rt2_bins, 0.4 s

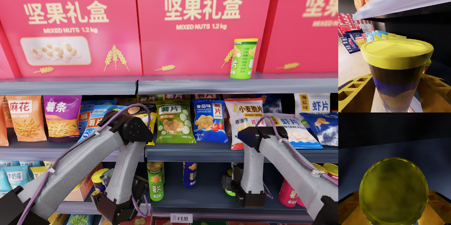R 474 -293 -261, 83 -14 -54, -17 -99 1, 62. L 314 279 -138, 63 75 -18, 76 -64 -1, 68. Camera -132 -6 385, 91 5 -40, 4 -100 -2

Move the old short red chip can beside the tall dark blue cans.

0 107 147 135 127 120 129 114 128 128 128 128 128 128 99
